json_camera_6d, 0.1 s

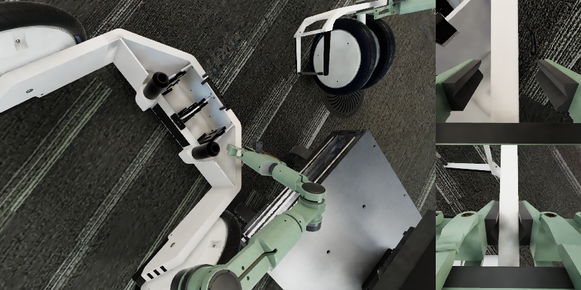R 478 -460 738, -81 -6 58, -20 -90 -38, 16. L 71 12 795, -45 -29 84, 85 13 50, 61. Camera 873, 33 4 -94
{"right": {"position": [0.478, -0.460, 0.738], "rotation": [-0.547, 0.424, -0.722, -0.201, -0.903, -0.378], "gripper": 0.016}, "left": {"position": [0.071, 0.012, 0.795], "rotation": [0.253, -0.948, -0.191, 0.854, 0.126, 0.505], "gripper": 0.061}}

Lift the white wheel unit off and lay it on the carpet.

{"right": {"position": [0.470, -0.460, 0.741], "rotation": [-0.544, 0.398, -0.739, -0.202, -0.917, -0.345], "gripper": 0.000}, "left": {"position": [0.072, 0.012, 0.792], "rotation": [0.249, -0.949, -0.192, 0.854, 0.121, 0.506], "gripper": 0.062}}
